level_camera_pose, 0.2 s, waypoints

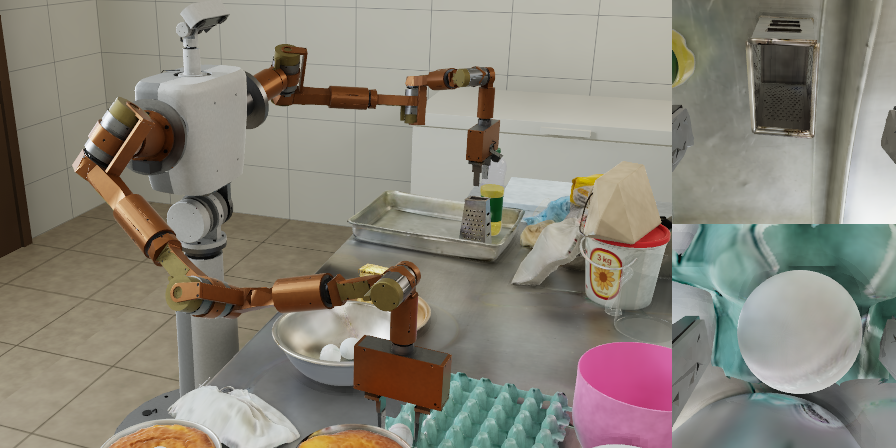R 108 789 1149, -1 100 0, 90 1 -44, 56. L 401 632 2106, 0 100 0, -46 0 -89, 67. Camera 850, 0 34 94, 100 0 0
R527697537499600500590501456056 L600658776500600500454500411067

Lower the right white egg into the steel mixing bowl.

R527699537500600500590500457055 L600658776500600500454500411065
